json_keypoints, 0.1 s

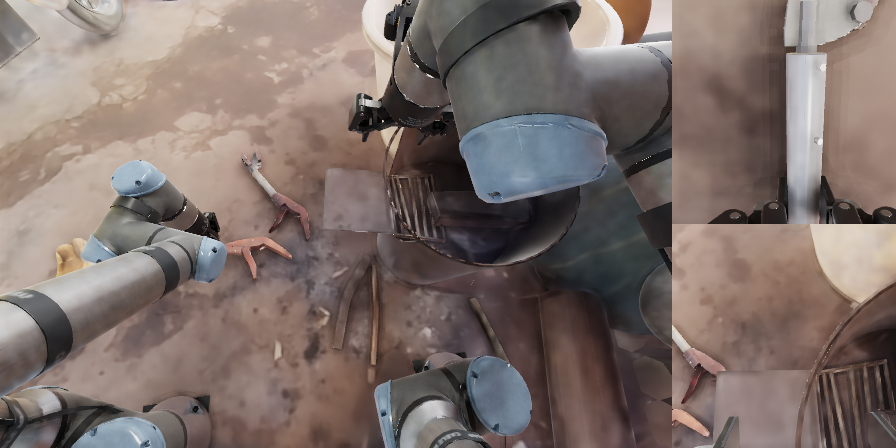R 403 -164 407, 36 -7 -93, -17 -99 1, 88. L 416 230 16, -4 -17 -98, 98 -20 -1, 23. Camera 77 0 752, 45 -12 -88, -15 -99 6
{"right": {"points": [360.2, -155.8, 518.9, 412.4, -111.0, 406.8, 394.3, -217.0, 407.6]}, "left": {"points": [421.6, 250.5, 133.7, 437.5, 225.7, 15.4, 395.3, 234.5, 15.8]}}

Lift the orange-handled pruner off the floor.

{"right": {"points": [415.8, -47.0, 508.2, 462.6, -10.6, 390.9, 418.7, -108.8, 392.2]}, "left": {"points": [421.7, 250.8, 136.5, 426.5, 228.2, 18.3, 406.9, 232.3, 18.4]}}
